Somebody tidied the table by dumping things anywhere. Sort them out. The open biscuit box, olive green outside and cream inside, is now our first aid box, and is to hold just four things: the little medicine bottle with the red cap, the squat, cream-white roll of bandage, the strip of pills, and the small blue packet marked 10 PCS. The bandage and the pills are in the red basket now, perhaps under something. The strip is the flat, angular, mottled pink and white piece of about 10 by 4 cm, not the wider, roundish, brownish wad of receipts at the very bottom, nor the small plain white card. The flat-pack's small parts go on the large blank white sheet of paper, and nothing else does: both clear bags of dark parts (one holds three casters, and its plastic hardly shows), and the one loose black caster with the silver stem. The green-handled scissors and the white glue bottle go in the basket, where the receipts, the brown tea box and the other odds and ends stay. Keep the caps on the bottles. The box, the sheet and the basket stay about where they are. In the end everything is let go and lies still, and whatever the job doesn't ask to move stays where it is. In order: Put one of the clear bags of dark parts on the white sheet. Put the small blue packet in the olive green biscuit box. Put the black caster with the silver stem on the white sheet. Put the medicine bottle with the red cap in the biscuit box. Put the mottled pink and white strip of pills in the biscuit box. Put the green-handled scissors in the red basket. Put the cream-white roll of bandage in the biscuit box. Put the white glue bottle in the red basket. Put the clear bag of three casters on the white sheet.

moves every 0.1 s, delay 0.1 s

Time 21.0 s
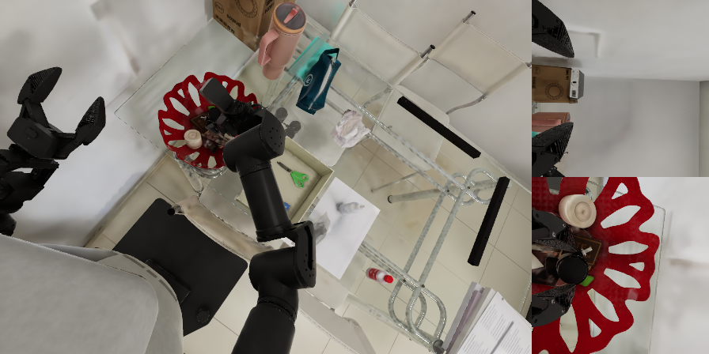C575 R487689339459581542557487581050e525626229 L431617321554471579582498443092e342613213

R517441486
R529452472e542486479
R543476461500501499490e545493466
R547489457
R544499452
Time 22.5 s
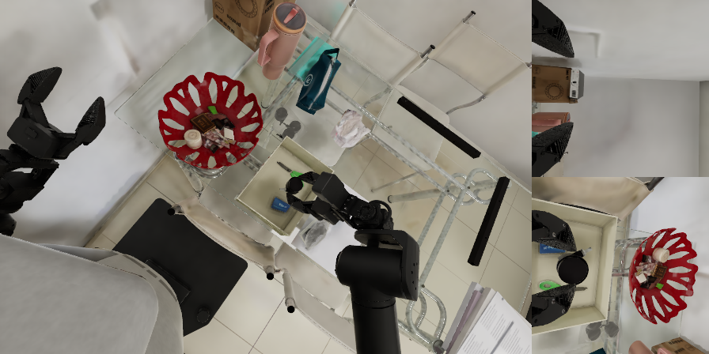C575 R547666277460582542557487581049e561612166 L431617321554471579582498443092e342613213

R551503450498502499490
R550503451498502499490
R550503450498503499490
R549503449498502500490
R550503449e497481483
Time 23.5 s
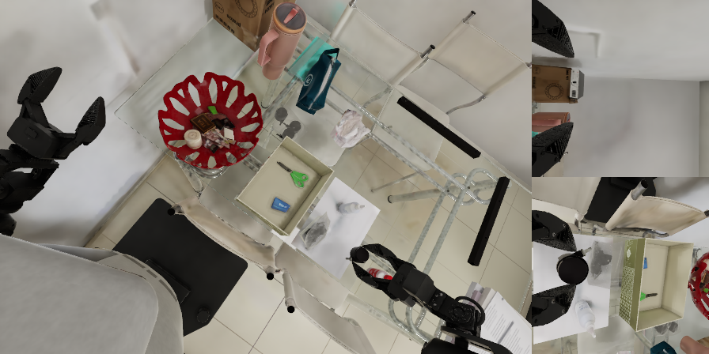C575 R593674230463584540559487580049e560597146 L431617321554471579582498443092e342613213

R505566494e491551527
R500555501e491543528
R501543501
R504529501
R502524501
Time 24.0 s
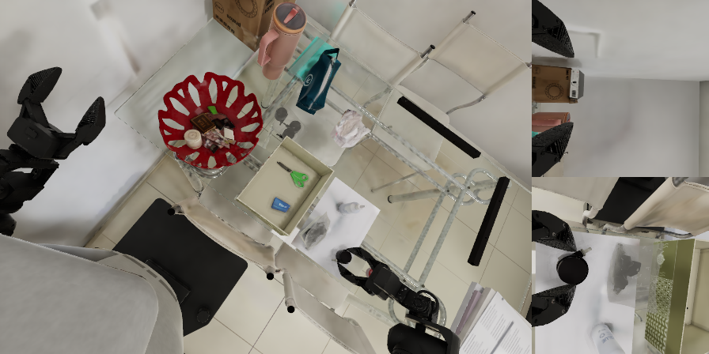C575 R595702227463584539559489580049e557616157 L431617321554471579582498443092e342613213

R501512501
R501504500
hold
hold
hold
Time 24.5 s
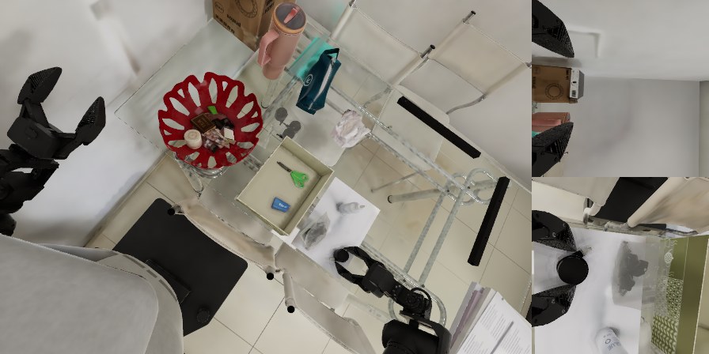C575 R595707228463584540560488579049e557619161 L431617321554471579582498443092e342613213

hold
R500500499500500500518
R500499499500500500518
R500499499500500500515
R500499499500500500507
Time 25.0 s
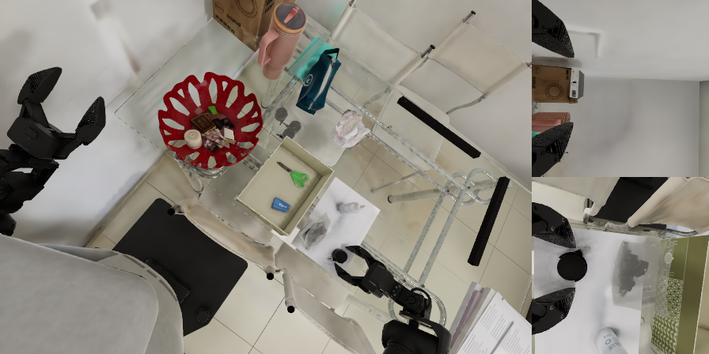C575 R595707227463584540560489579062e557619161 L431617321554471579582498443092e342613213

R503486497
R506474494
R521464486496508498500
R531461479491515497500
R538460475488519496500
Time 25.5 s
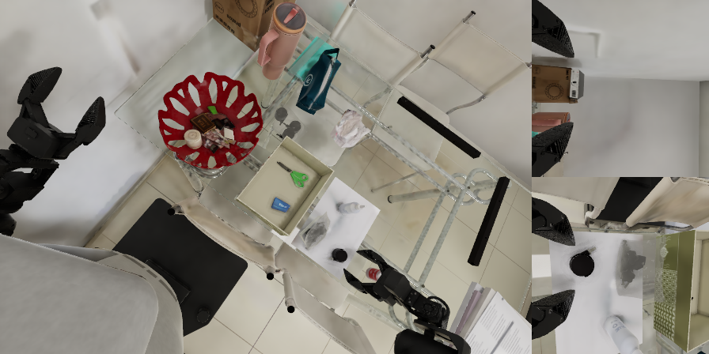C575 R602696223467586539567492574066e558612154 L431617321554471579582498443092e342613213

R541463475487522496500
R539466476487522496500
R538467479487521495500
R529474487491515496500
R520480493495509498500
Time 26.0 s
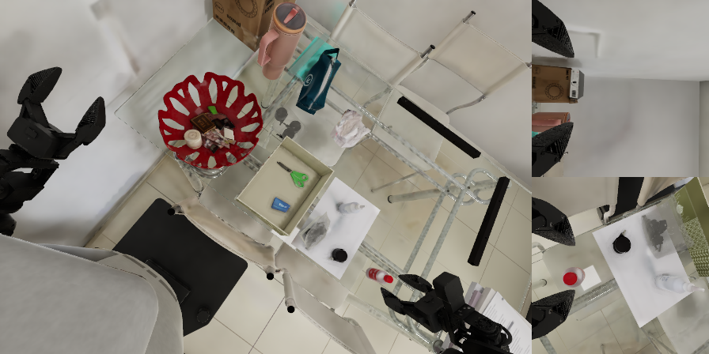C575 R622678210487596526590500543066e561596146 L431617321554471579582498443092e342613213

R509491497498504499500
R503497501
hold
hold
hold
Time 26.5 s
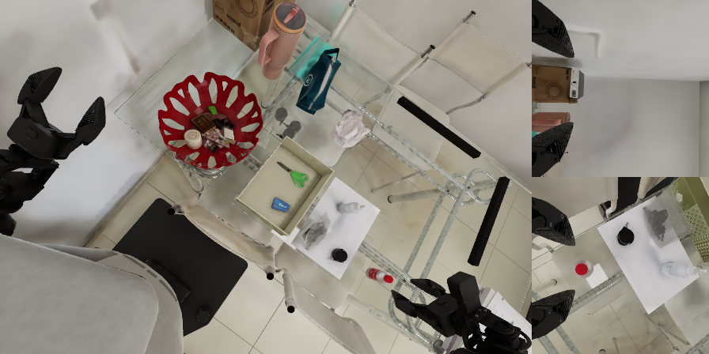C575 R626675209490597524593500538066e561596147 L431617321554471579582498443092e342613213

R501514501
R502527502
R500539503
R501542504
R499536504
R499528503
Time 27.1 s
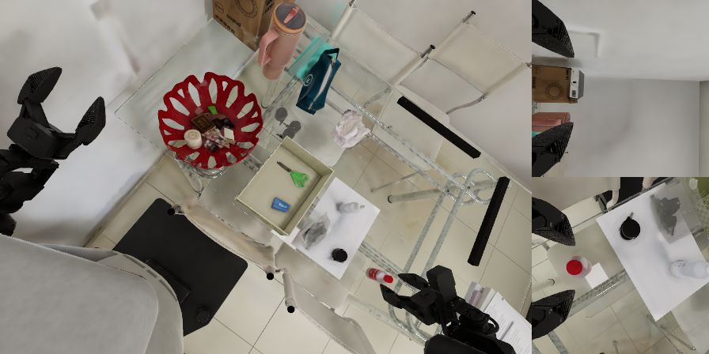C575 R626690210490597524592500538066e561604152 L431617321554471579582498443092e342613213

R501522503
R500520502
R499511502
R500503500
hold
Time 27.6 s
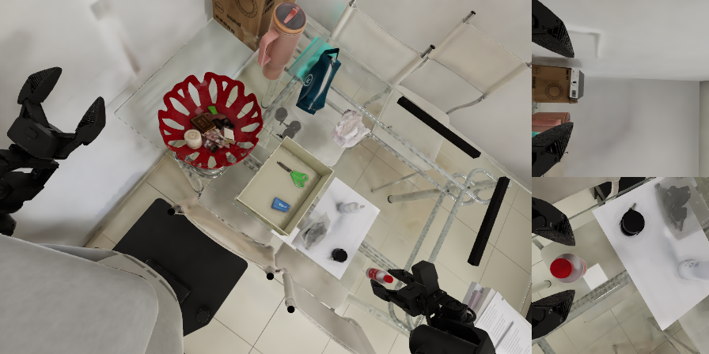C575 R626700211490597524593500538066e560610156 L431617321554471579582498443092e342613213

hold
R501500500500501500460
R501500500500501500460
R501499501500500500460
R500499501500500500462
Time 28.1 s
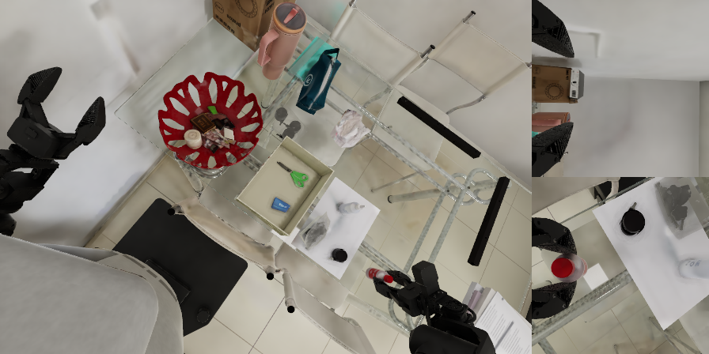C575 R626700211490597524593500537036e560610156 L431617321554471579582498443092e342613213

R499500500500500500469
R499501500500500500469
R500500500500500500469
hold
R500485500
R501469499
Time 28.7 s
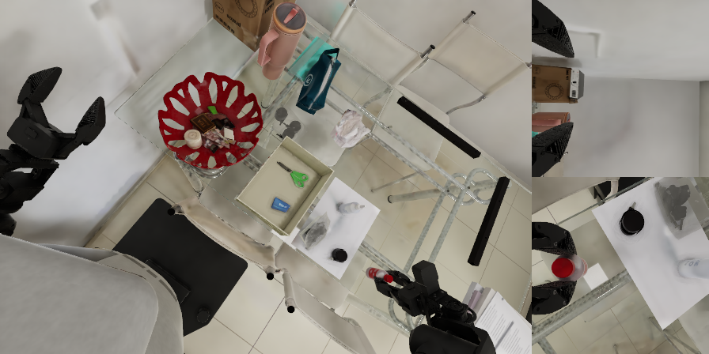C575 R626699211490597524593500537032e560608155 L431617321554471579582498443092e342613213

R501449501
R499439502
R485441513500497499490
R473449521500495499490
R457470532500492500490
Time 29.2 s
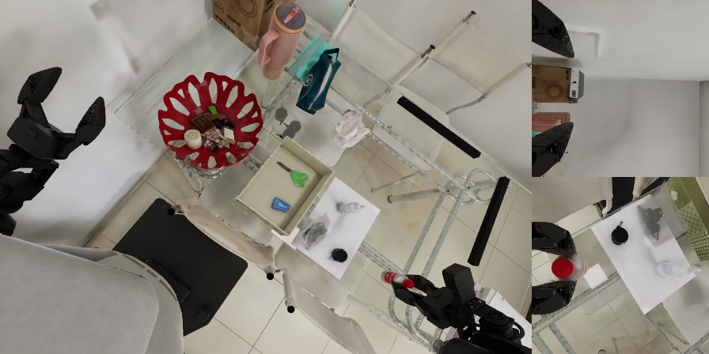C575 R622673214490597524593500538032e562597148 L431617321554471579582498443092e342613213

R450486536500492500490
R444497540500492501490
R445499539500492500490e499519508
R444500541501491500490e500525513
R443499542501492501490
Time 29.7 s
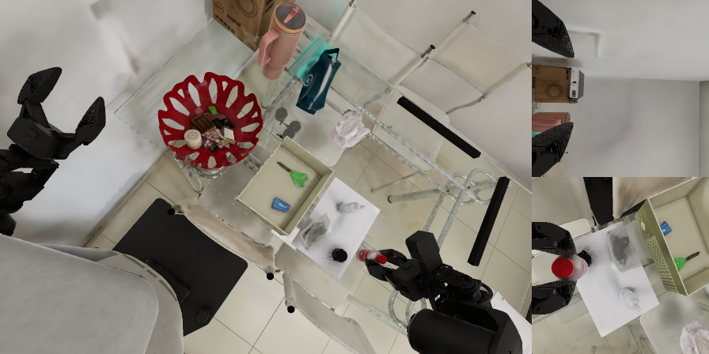C575 R597668232487597522587500549032e561596148 L431617321554471579582498443092e342613213

R445498541500492500490
R445498543501491500490
R444498542501491500490
R444498541501492500490
R444498541501492500490
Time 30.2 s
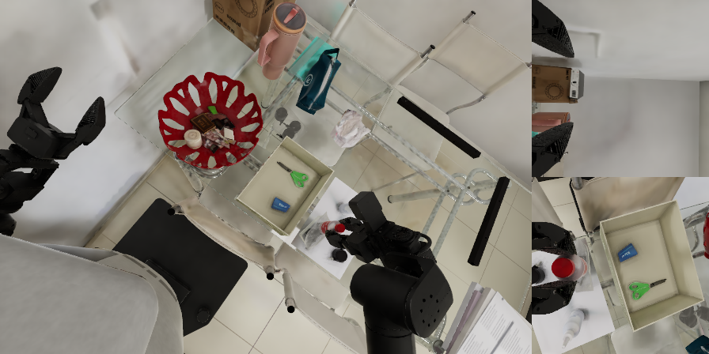C575 R570668252485597520581501559032e562608162 L431617321554471579582498443092e342613213

R445498541501492500490
R445499541500491500490
R444499540500491500490
R448510538500492500490
R452521535500493500490
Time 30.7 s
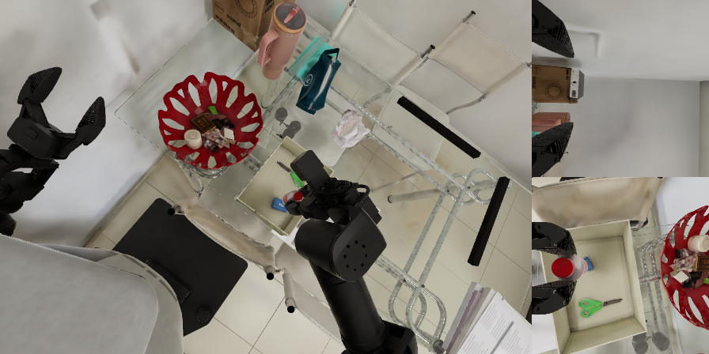C575 R542668273482597519572500569032e560616185 L431617321554471579582498443092e342613213

R466541524500496500490
R478555516
R488555505e482524502
R491546501e486518499
R497532501
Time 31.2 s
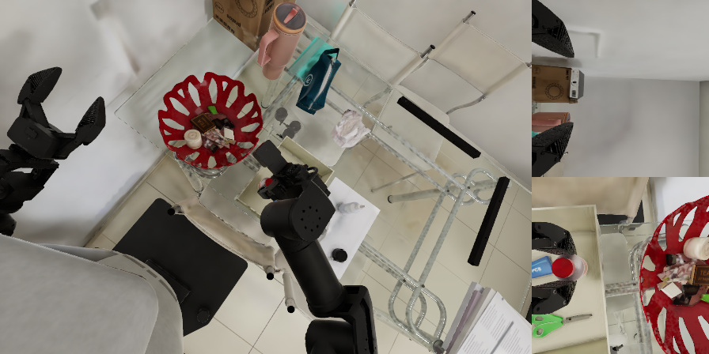C575 R529689284481596519568499573032e551626195 L431617321554471579582498443092e342613213

R496525499
R498512501
R499504500
hold
hold
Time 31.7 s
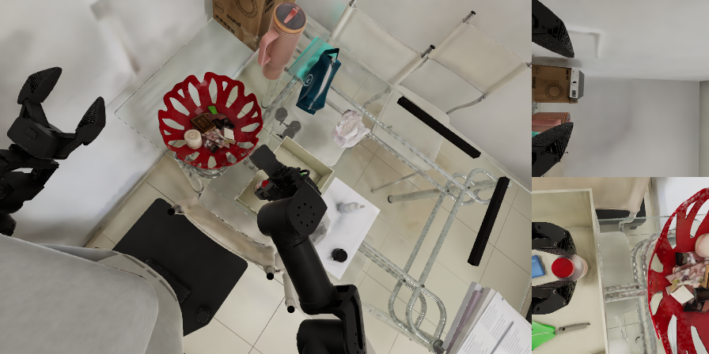C575 R528697284481597518569500573032e549630195 L431617321554471579582498443092e342613213

hold
R500500500500499500524
R500499500500499500524
R500499499499500500520
R500498499499500500508
R501485499
R502471497
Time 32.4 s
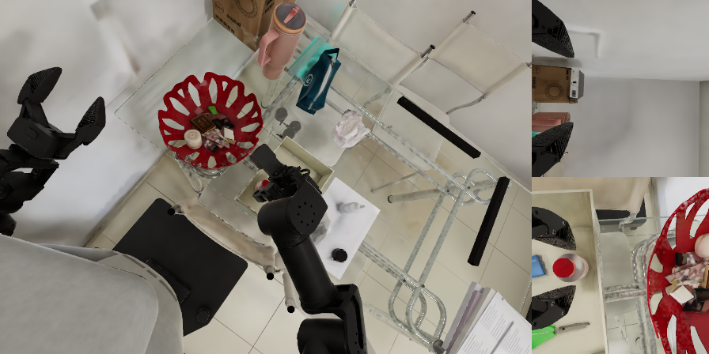C575 R528696283481597517568501573054e549628196 L431617321554471579582498443092e342613213

R502452502502500500500
R500440504
R483451523505501502500
R467467540507502504500
R454485545506502506500
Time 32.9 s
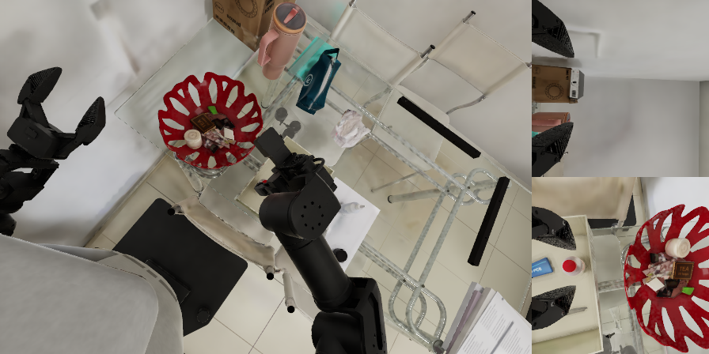C575 R524675288478595521570500571054e552622202 L431617321554471579582498443092e342613213

R456494548507503506500
R455499547507503507500
R454501546506503507500
R457506543505503506500
R460510540505503506500
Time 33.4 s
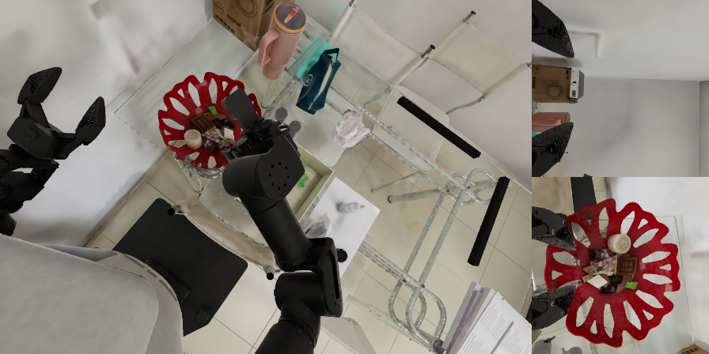C575 R501672313470589534574499567054e536628219 L431617321554471579582498443092e342613213

R477519521502502504500
R492525505
R501517499
R500506499
hold
